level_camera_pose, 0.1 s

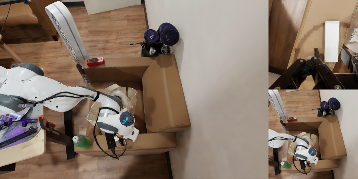R -95 1009 164, -18 98 -9, -35 2 94, 44. Camera 1054, 0 89 45, 100 0 0
R476752291482598491465502594044

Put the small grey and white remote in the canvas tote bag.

R475753291482598491465502594045
